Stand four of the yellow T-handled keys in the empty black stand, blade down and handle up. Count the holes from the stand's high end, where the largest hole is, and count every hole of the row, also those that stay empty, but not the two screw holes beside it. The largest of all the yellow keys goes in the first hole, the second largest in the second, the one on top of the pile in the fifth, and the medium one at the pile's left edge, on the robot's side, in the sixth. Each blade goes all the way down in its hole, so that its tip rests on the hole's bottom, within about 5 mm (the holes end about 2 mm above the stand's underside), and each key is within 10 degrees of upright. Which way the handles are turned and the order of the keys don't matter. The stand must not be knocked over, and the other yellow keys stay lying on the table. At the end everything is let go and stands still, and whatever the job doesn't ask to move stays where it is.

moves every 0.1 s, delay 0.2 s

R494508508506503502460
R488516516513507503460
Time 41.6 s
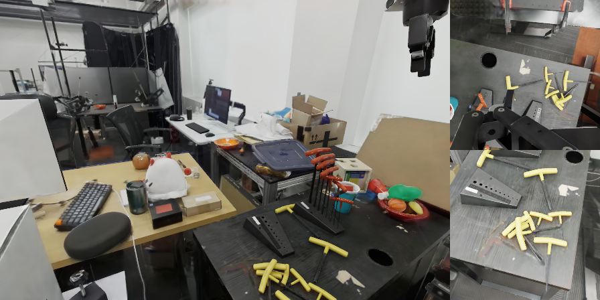C521 R610508377504597475425487435090e667432290

R484528520514508503460
R485536518513507503460
R488541517511506502460
R493532513508505501467
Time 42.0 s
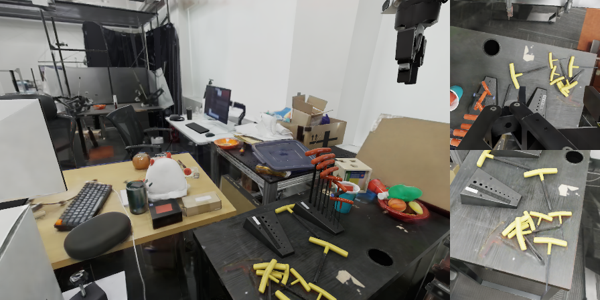C521 R607512381501598482423489437066e667432290

R493533514507504500478
R492535517507504500488
R489540519507504500500
R493532515505504500500
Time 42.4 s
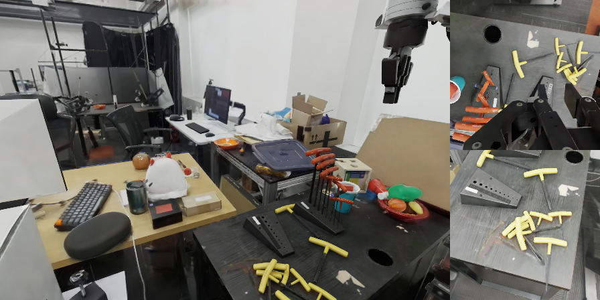C521 R603523386497600491420492440025e666432291

R492534515505503500500
R491535517506504500500
R489540519506504500500
R493532515505503500500
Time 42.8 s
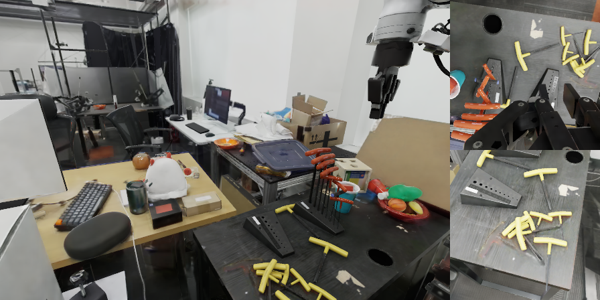C521 R600533390496600495419494442024e663431295

R492534516505503500500
R491536517505503500500
R489540519506504500500
R492532515504503500500
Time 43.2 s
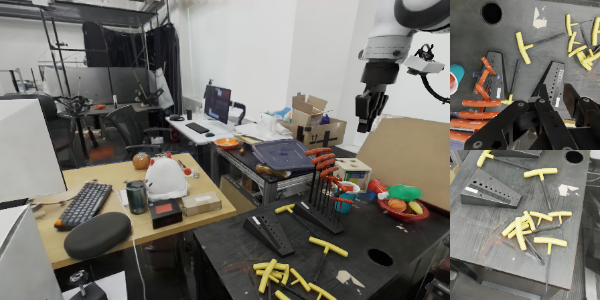C521 R597544394495600499418495443024e659431301

R492534515504503500500
R491536517505503500500
R488541519506503500500
R491533514504503500500
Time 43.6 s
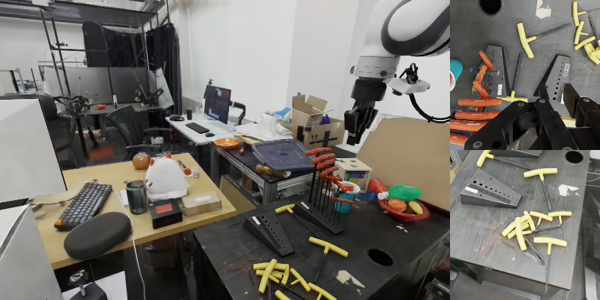C521 R594553398494600503417497445024e654432306

R490535514504503500500
R489536516504503500500
R487540519505503501500
R490532516504502500500
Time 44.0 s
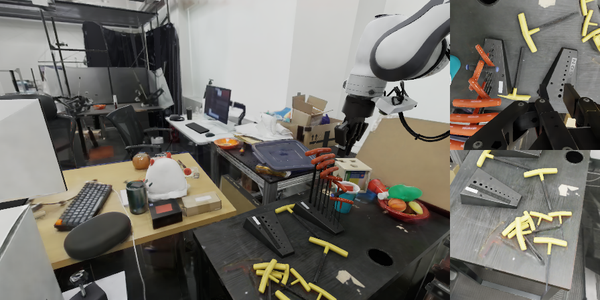C521 R591563402494600507415498447024e648433314

R489535517504502500500
R487536519505503500500
R485540521505503501500
R487532517504503501500
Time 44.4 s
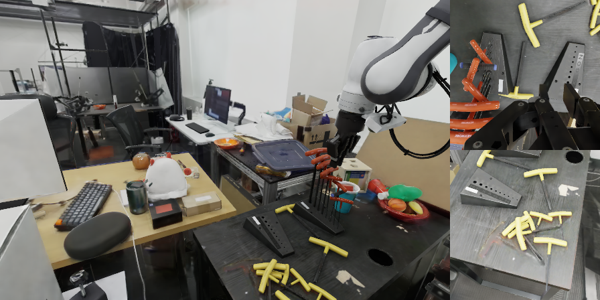C521 R589575406493599511414500448024e641437322

R486535518504503501500
R485537519505503501500
R483541521505503501500
R487533517504502500500
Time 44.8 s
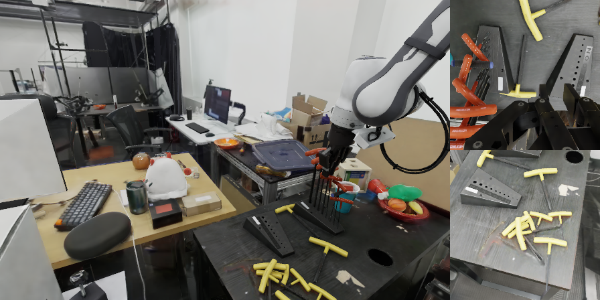C521 R586585410493599515413501450024e635441330

R487536519505502500500
R488537522506503501500
R487542524506503501500
R490534520505503500500
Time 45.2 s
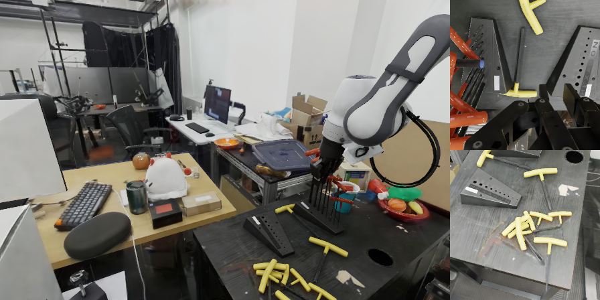C521 R582594413492598518412502452024e629447337

R489536520506503500500
R488536521507503501500
R487537521507503501500
R489534519506503501500
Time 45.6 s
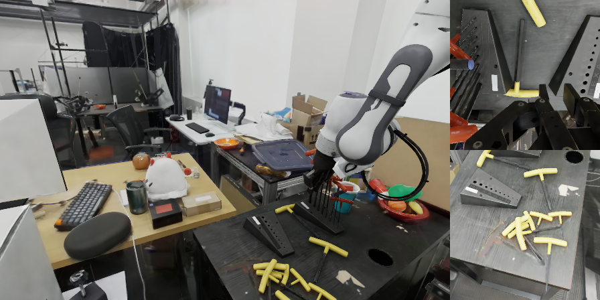C521 R579606418491597523411503454024e620456343

R491531518507504501500
R492525517507504502500
R493520516507504502500
R494517513507504501500
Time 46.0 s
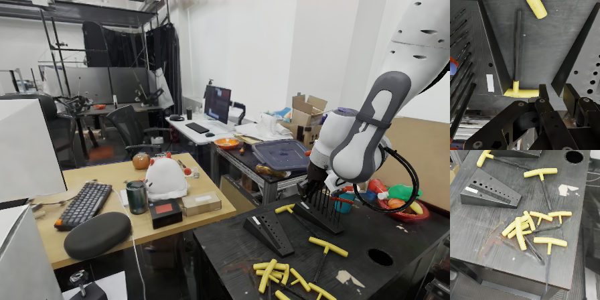C521 R576615421491595528410504456024e613464347

R495513512506504501500
R496511511505504501500
R496510510505503501500
R497509510505503501500
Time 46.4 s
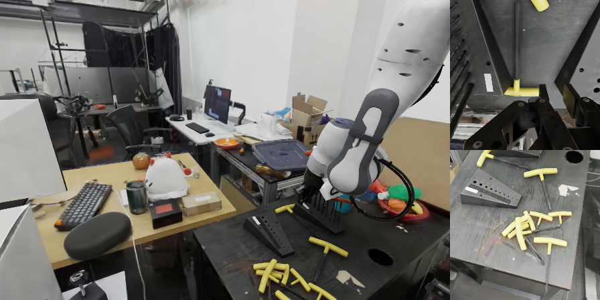C521 R575620423490594533409505459024e608470347

R498509510505503501500
R498507508504503501500
R499505507503502500500
R500502506502502500500
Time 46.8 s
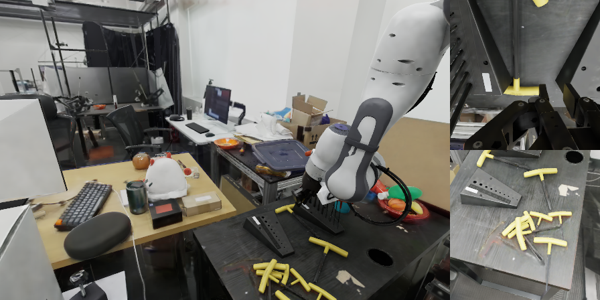C521 R574623424490593536408506461024e605473347

R500500506
R500499506
R501499505
R501500504
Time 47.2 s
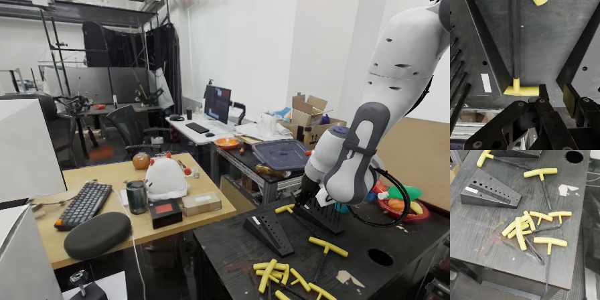C521 R574624425490592537408506461024e604475347

hold
hold
hold
hold
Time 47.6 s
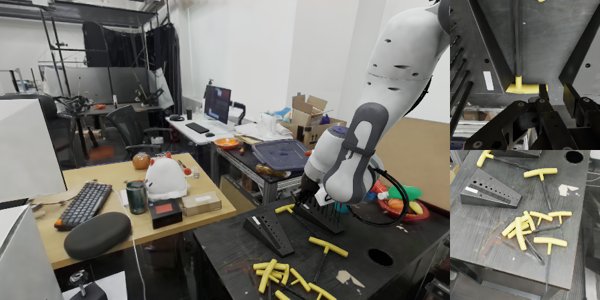C521 R574624426491592538407506463024e603476347

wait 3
R505512503501500499500
R511525507501500498500
R515537511502500496500
R517544514502500496500
R516547517503500495500
